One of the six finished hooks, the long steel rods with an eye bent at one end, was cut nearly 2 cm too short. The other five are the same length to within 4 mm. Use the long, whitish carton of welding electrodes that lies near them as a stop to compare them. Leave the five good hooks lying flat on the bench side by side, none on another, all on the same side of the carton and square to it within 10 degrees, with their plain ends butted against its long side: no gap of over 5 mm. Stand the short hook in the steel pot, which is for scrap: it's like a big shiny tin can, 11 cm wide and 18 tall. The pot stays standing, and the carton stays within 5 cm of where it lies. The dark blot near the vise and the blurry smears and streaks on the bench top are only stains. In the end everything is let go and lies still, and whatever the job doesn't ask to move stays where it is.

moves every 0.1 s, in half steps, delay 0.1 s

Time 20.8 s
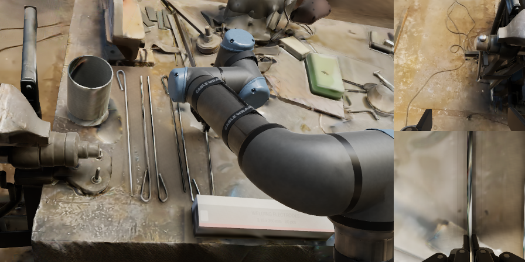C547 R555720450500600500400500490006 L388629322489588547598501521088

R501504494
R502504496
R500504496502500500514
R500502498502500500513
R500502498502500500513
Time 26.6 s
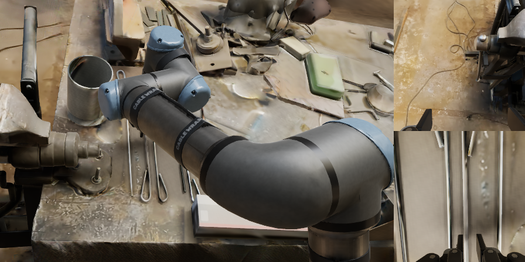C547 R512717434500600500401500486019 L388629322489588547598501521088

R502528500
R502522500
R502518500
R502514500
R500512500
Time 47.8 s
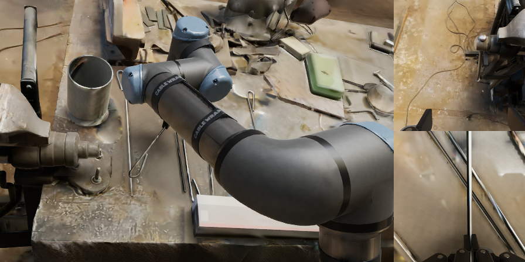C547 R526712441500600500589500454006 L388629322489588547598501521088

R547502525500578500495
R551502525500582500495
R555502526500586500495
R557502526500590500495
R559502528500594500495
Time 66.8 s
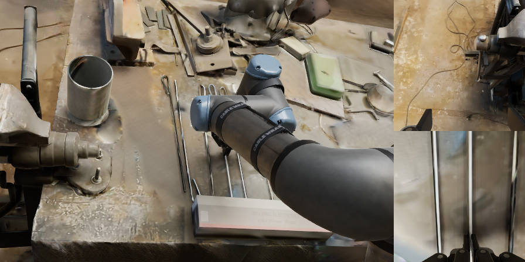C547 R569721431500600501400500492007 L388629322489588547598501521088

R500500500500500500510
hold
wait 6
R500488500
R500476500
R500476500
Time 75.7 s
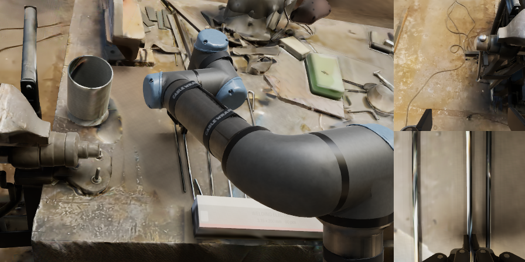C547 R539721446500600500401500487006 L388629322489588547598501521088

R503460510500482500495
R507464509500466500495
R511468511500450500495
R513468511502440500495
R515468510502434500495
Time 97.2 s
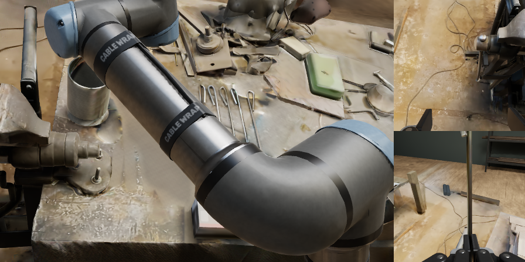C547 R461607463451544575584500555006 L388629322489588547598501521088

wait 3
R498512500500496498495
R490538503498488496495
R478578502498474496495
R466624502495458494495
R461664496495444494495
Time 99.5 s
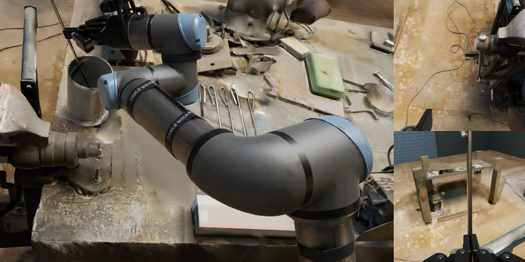C547 R456659453413541526529500596006 L388629322489588547598501521088

hold
hold
hold
hold
R500498500500502500535
R500498500500502500535
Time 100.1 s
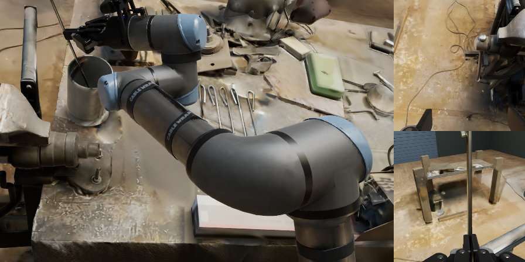C547 R456660453413541526528500596006 L388629322489588547598501521088

R500498500500502500535
R500498500500500500535
R500496498500500500528
R500496498500500500512
hold
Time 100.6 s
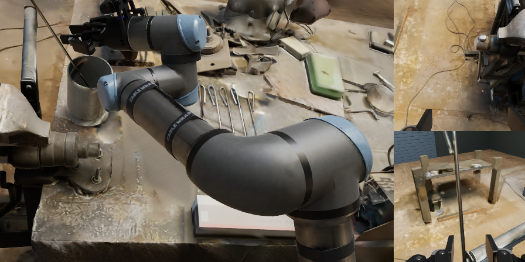C547 R456660453413541527529500596041 L388629322489588547598501521088

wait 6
R508492499
R514482497
R521472494
R527466493
R527464493
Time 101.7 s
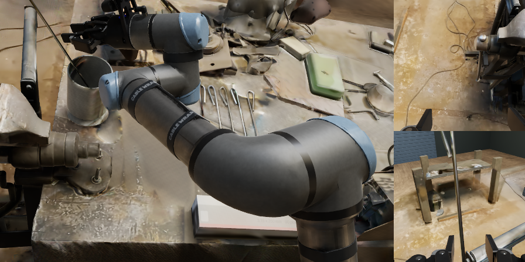C547 R457658452413541527529500596040 L388629322489588547598501521088

R529462491
R529460491
R531460491
R531460491
R531460491
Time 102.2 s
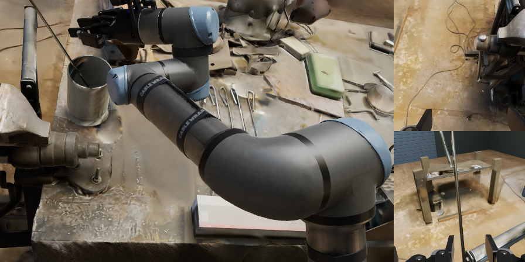C547 R462652451413541527529500596040 L388629322489588547598501521088

R523470494
R516480496
R510488497
R504494500
R502496500
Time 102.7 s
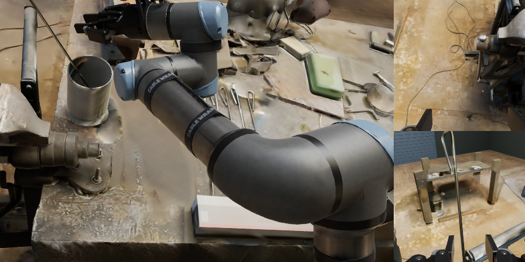C547 R465648450413541527529500596040 L388629322489588547598501521088

hold
hold
hold
hold
hold
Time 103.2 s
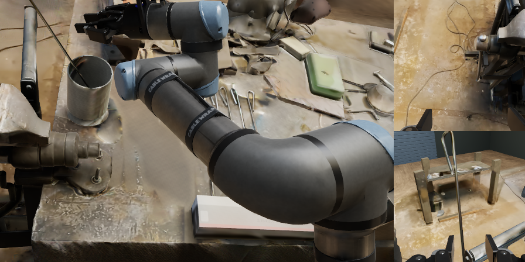C547 R465648450413541527529500596040 L388629322489588547598501521088

hold
hold
hold
hold
hold
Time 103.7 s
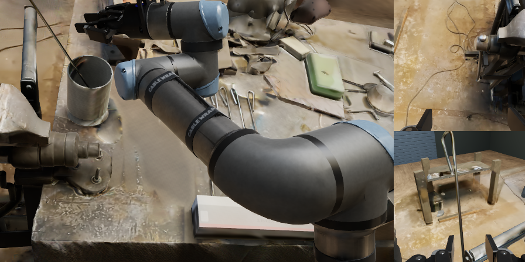C547 R465648450413541527529500596040 L388629322489588547598501521088

hold
hold
hold
hold
hold
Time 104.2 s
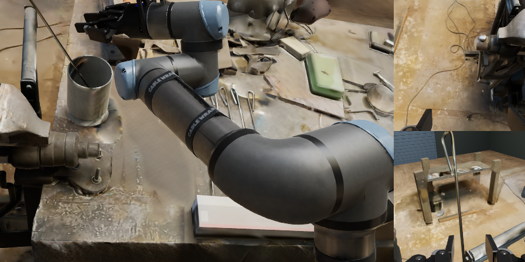C547 R465648450413541527529500596040 L388629322489588547598501521088

done
